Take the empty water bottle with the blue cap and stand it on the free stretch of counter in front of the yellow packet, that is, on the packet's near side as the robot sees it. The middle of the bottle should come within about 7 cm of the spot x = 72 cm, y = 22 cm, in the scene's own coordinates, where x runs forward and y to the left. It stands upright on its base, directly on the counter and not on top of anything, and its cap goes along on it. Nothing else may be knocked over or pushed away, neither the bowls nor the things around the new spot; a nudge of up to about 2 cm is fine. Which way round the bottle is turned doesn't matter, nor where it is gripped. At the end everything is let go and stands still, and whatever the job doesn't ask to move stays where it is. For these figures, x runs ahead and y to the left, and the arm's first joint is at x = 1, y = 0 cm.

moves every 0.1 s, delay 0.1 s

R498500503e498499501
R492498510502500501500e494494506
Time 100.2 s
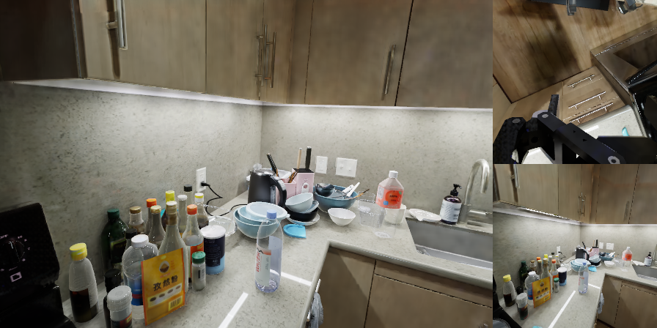C513 R583542303497600498422496438088e665457216

R483496523504500503500e487488513
R472494538507500505500e478481522
R462493554509500507500e468474532
R454493567510500508500e458469543
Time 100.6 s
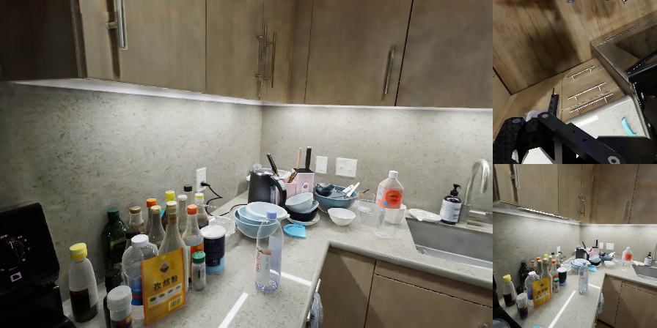C513 R578541308493600502422496438088e663455219

R448495580511500508500e449467553
R444498591513500509500e442468562
R441502599514500509500e437472570
R440506604515500509500e434478577
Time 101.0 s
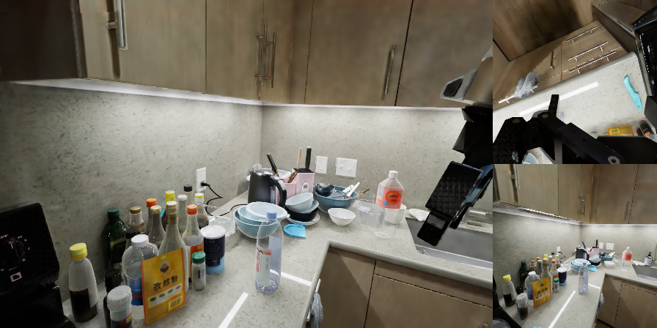C513 R563539328482597516422495438088e651448231

R440511607516500510500e433486582
R443515608516501510500e434494584
R447519606517501510500e437503585
R451523601517501509500e441512583
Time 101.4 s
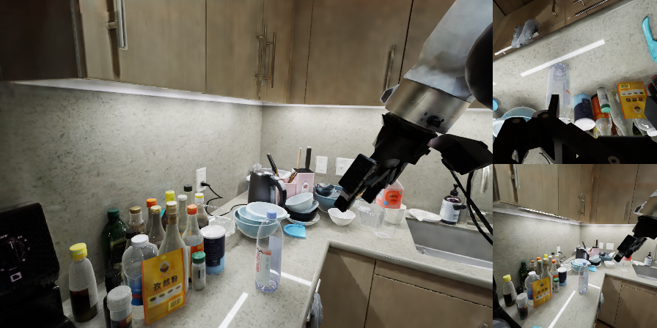C513 R546541357471590531421496439088e634443251

R457525595516500509500e446519580
R464526587516500508500e452524574
R471525579515501508500e459528568
R476523568514501507500e466529559
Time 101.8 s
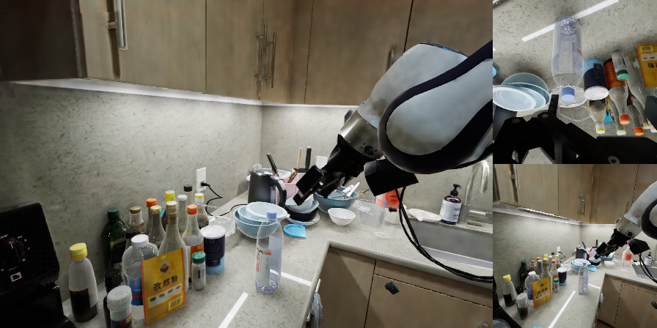C513 R534549382463581545420498440088e619447272

R481519556512501506500e473527549
R485514543510500505500e480523538
R490507531508500504500e487517526
R493501520506499502500e494510516
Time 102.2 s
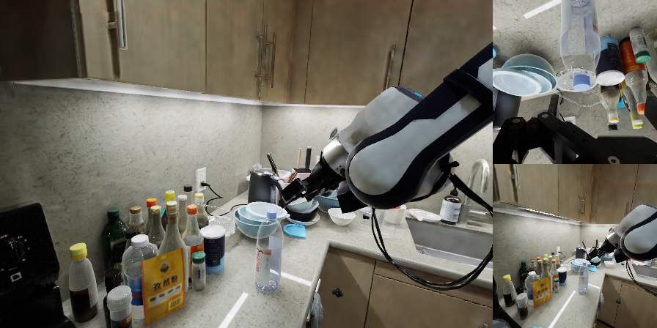C513 R529556396460574554419499441088e611454286

R496496513504499502500
R498493508503499501500
R499493507
R500494505
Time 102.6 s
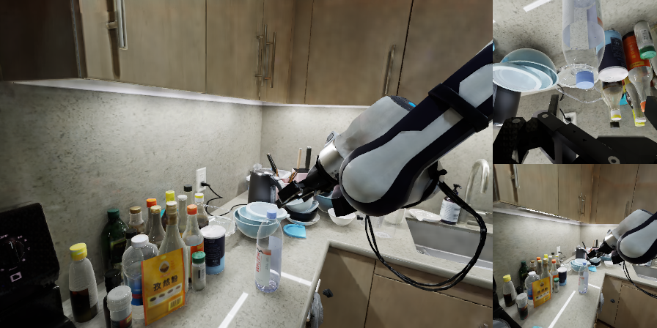C513 R528557399459572556419499441088e609456289

R500495504
R500496503
R500498502
hold
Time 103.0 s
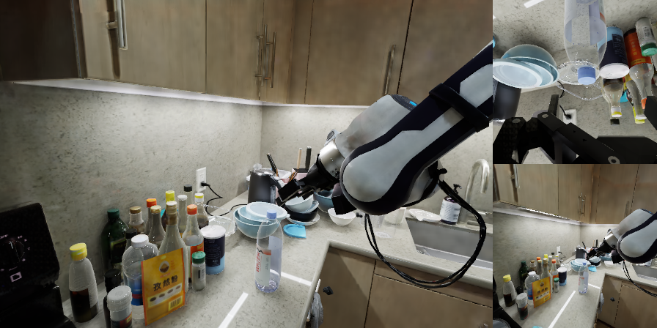C513 R528556400458571557420500440088e610456289

hold
hold
hold
hold
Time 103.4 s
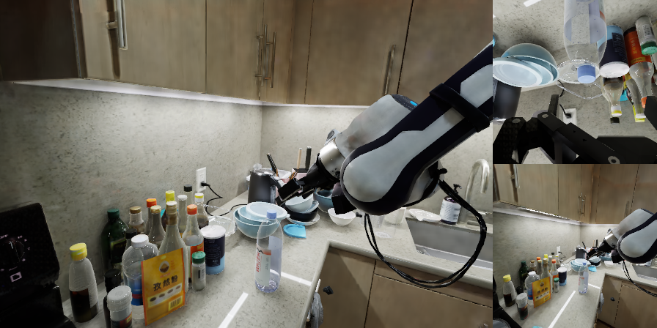C513 R528556400458571557420500440088e610456289

hold
R498503504
R497506507
R492514515
R487521523
R482529532
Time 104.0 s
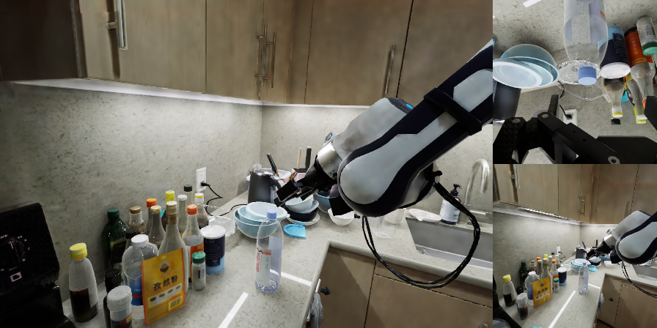C513 R527558402458571556420500441088e608458291

R478535538
R478535538
R478533536
R482526530
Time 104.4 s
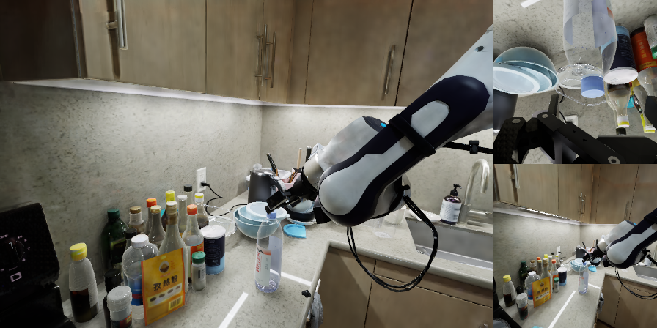C513 R521568411458572556419499441088e603467300

R486518524
R490511517
R493506512
R496502508
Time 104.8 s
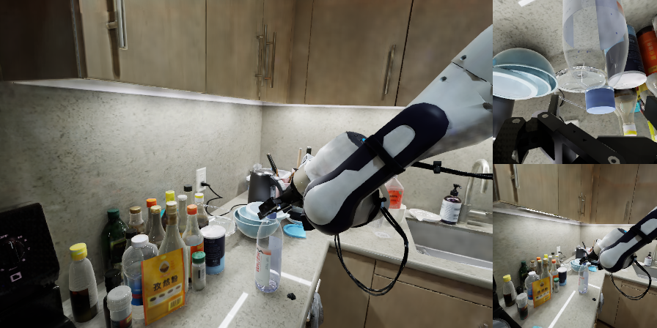C513 R518574416457571556419498441088e600473305

R498500504
R499499502501499498460
R500499501501499498460
R500499501501499498460
